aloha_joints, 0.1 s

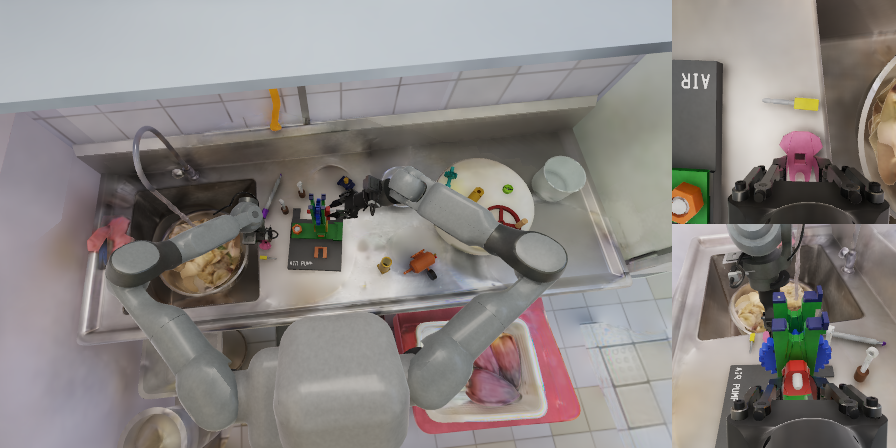R joints 44 35 -87 97 68 -20 -43, 497 -49 234, 9 70 -70, 99 -13 -1, 32. L joints -36 -53 101 -88 29 -37 40, 485 208 19, 0 -1 -100, 9 100 -1, 30. Camera 75 -44 1285, 34 -2 -94, -10 -100 -2
[-0.624, -0.920, 1.755, -1.533, 0.506, -0.641, 0.707, 0.33, 0.763, 0.611, -1.512, 1.699, 1.187, -0.351, -0.747, 0.35]

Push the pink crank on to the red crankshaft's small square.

[-0.624, -0.919, 1.755, -1.533, 0.507, -0.642, 0.705, 0.00, 0.763, 0.612, -1.511, 1.700, 1.188, -0.348, -0.745, 0.01]
